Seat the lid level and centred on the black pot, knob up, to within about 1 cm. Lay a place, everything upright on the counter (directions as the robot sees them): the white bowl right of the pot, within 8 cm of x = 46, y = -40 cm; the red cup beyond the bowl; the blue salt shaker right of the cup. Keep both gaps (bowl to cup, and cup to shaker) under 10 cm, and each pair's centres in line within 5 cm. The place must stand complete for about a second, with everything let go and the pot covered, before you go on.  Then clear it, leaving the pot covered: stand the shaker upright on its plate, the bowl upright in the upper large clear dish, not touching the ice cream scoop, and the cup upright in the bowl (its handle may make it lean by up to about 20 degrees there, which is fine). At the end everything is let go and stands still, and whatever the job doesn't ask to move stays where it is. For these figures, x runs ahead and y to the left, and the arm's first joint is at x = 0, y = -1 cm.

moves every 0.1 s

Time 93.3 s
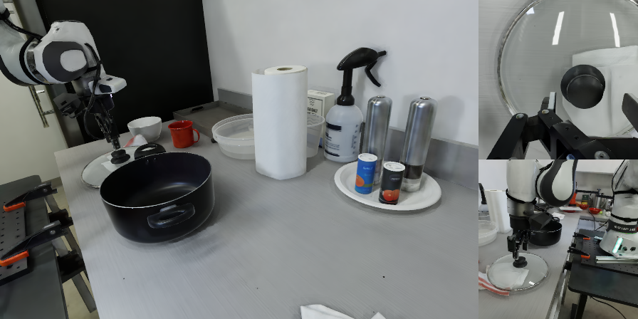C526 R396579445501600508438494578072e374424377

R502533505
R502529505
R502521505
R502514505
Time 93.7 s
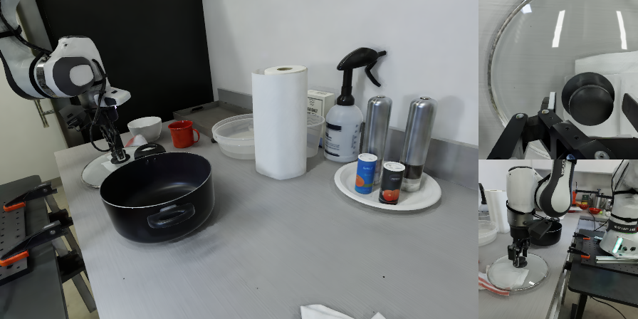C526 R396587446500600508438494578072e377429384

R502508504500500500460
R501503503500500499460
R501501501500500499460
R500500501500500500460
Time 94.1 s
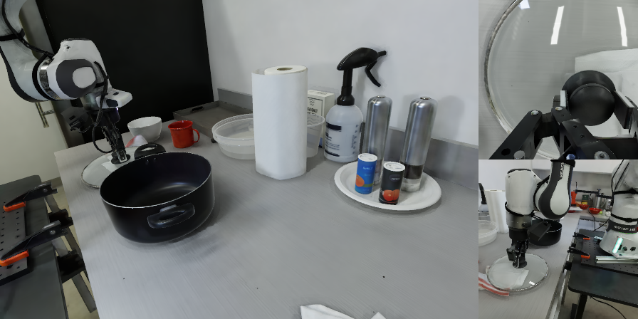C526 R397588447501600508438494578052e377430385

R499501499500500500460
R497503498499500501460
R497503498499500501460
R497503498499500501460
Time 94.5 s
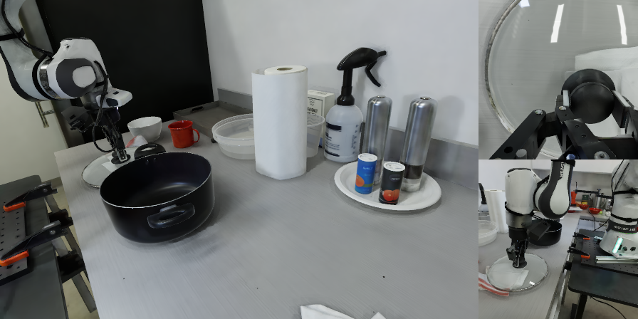C526 R397588447501600508438494578046e377429385

R497503498
R497503498
R497503498
R497503498
R496493500
R495483501
R494474502
R494465503
R497462503
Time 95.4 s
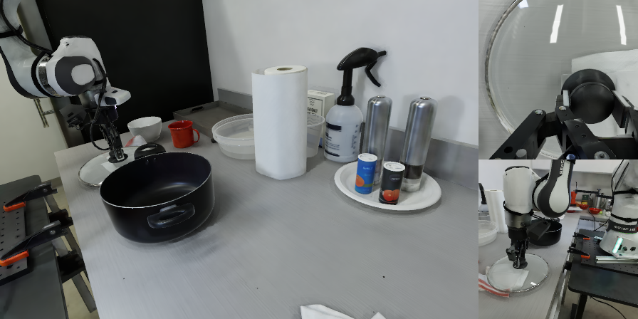C526 R395586448499600506438495579046e376429384

R501461503
R504466501
R505472499
R504477498
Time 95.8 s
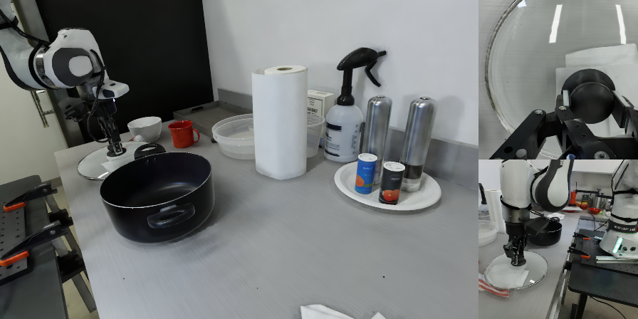C526 R394582449500600506439495579046e375426381

R503479497
R503481498
R503483499
R502487500
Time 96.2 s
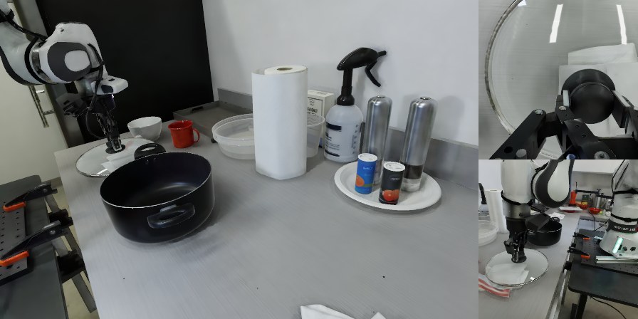C526 R395578448500600507438495579046e373424378

R501493501
R500498502
R500501502
R500503502
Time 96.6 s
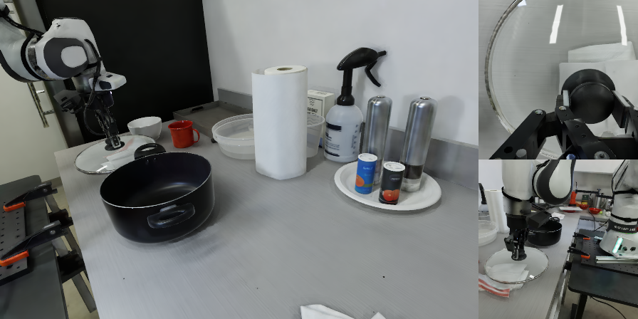C526 R395576448501600507438495578046e372423376

R501503502
R501491502500501500490
R501479502
R504454499500504500490
R507433495499506500490
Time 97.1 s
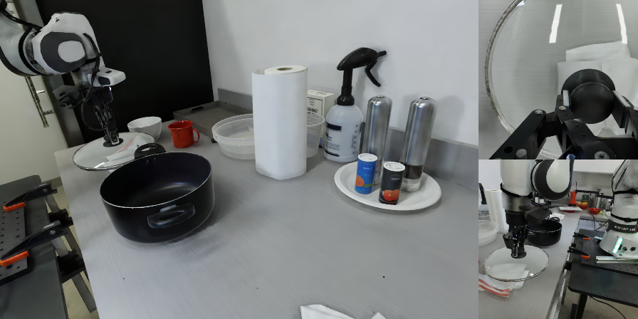C526 R395571448499600507440494580046e369420372

R516422484499507499490
R522420474499508498490
R532438459499509498490
R540457446499510499490
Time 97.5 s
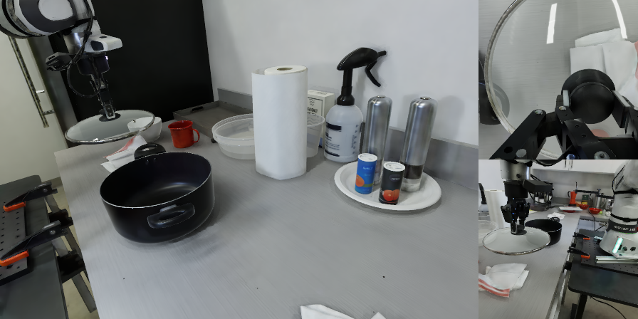C526 R400552444500600505446495584046e359414359

R549480435498511500490
R556496429498512500490
R559506428498513500490
R561510430498513500490
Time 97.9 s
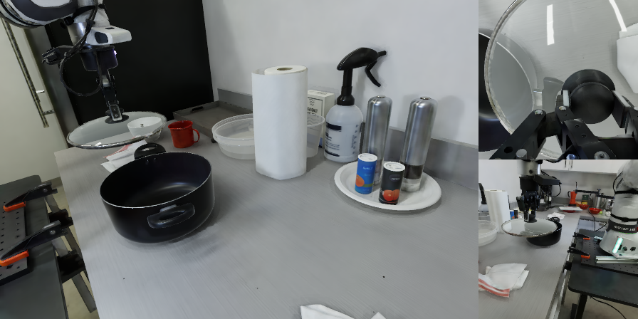C526 R415548423500600503457497590046e355412349

R562511432498512499490
R564512433498512499490
R563513437498510498490
R562516440498509498490
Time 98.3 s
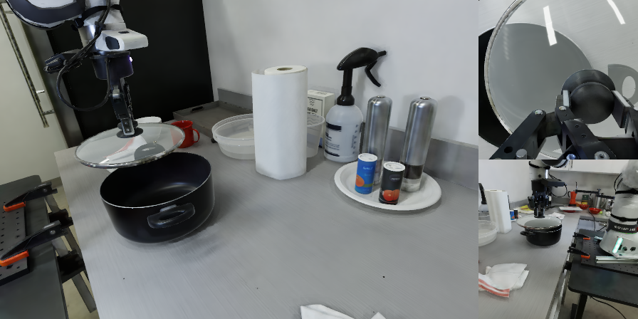C526 R433551399498600501472498596046e359412347

R556517450498506498490
R552516459498504498490
R543517471498503498490
R536517479497502498490
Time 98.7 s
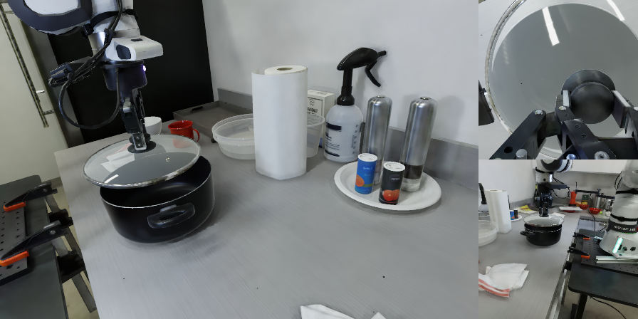C526 R444555386498600501478498597046e365413347

R526520489497500498490
R520521495498499498490
R516520498498499498490
R514518499
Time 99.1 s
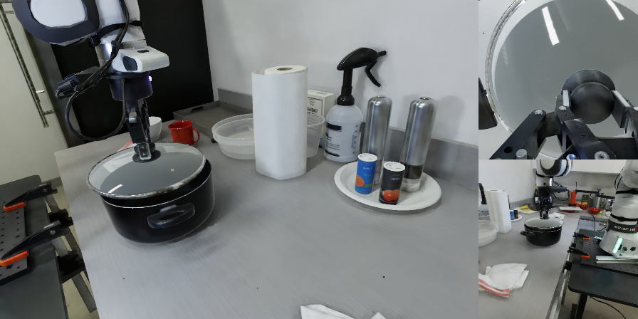C526 R445559385497600500478499598046e369414349

R514515499
R514513499499499497490
R514511499499499497490
R513509499
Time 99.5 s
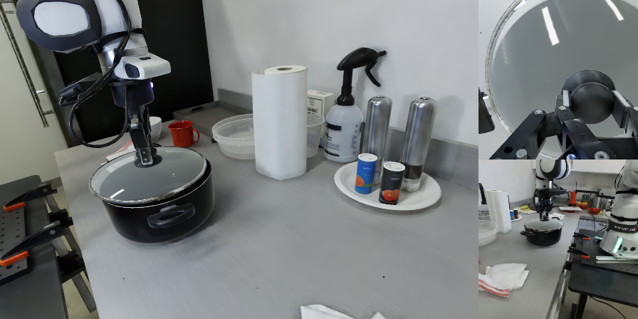C526 R446562385498600500478499598046e371415350

R512507499
R512506499
R512505499
R512505499
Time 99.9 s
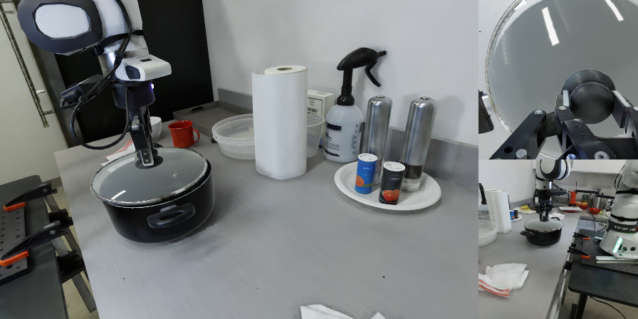C526 R446563385499600500478499597046e372415351

R511504499
R509503499
R506502500
R504502500
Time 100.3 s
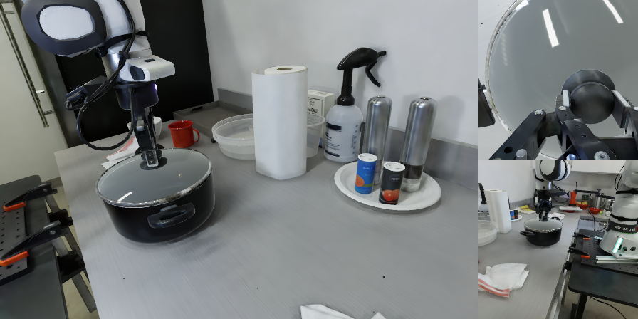C526 R448563384500600500477500597046e373416351

R501502501
R500502501
R500502500
R500502500
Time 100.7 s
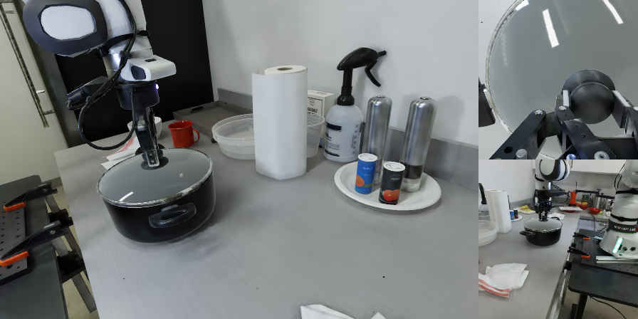C526 R449563384500600500477500597046e374416351

R499502500
R498502500
R498502500
R498501500500501501525
R497499500500501501525
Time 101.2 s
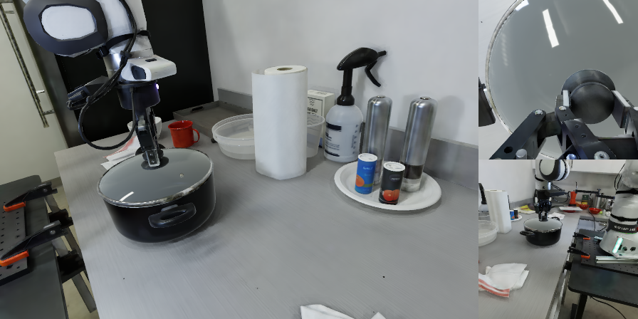C526 R449563384500600500477501597046e374416351

R497490500500501501525
R497480499500500501518
R493467503500500501509
R488455506500501501500
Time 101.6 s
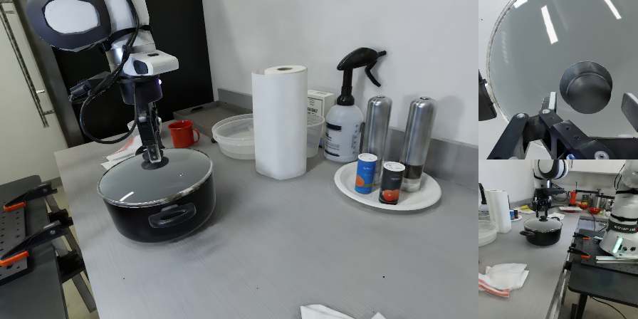C526 R451560386501600499479501598071e372416351

R477454524501503501488
R466458539502504501488
R454472558504506501489
R447486569504508501500
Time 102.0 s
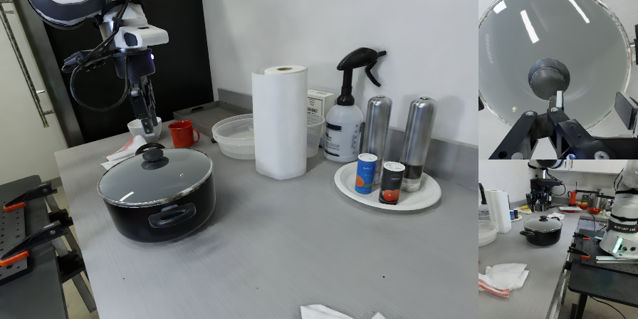C526 R445550399502600501484499599058e365413349

R443499574505510502500
R442507574506512502500
R446513574507513502500
R450519573507514501500
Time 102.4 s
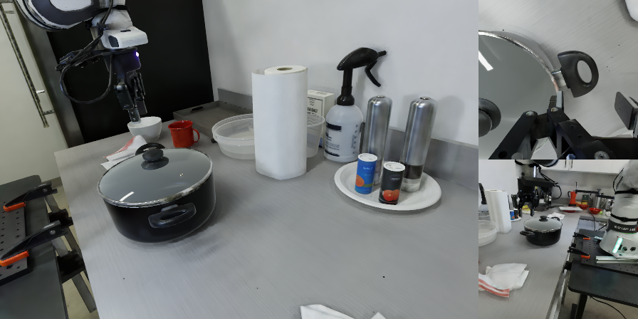C526 R430551423503600506496494600058e363414354

R453522573506514502500
R455524575506515502500
R458523577506515502500
R460523579506514501500
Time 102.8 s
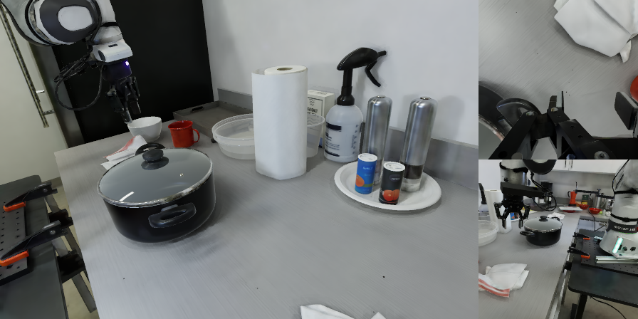C526 R416557447504599513511487598058e367417364

R461521579505513501500
R461520580505513501500
R461519580505512501500
R462518580504512501500
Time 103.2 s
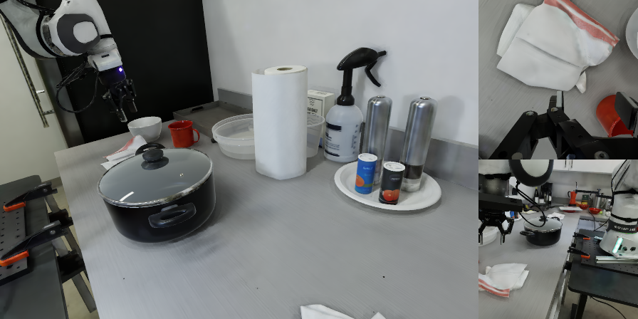C526 R402562471506598518525481595058e369423378

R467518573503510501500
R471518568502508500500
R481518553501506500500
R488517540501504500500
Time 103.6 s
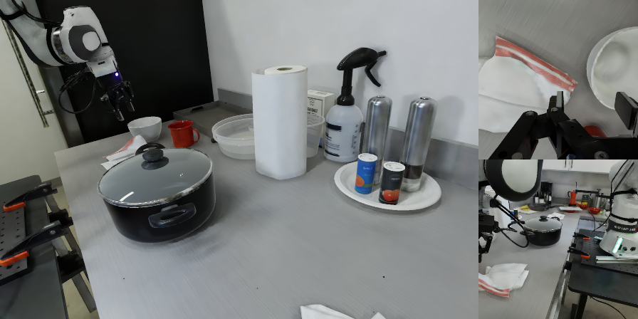C526 R391567491507598521533478592058e368430391

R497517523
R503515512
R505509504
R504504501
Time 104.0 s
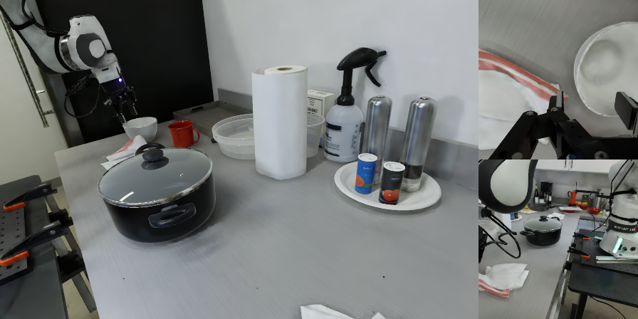C526 R391572495507598521534478591058e368435396

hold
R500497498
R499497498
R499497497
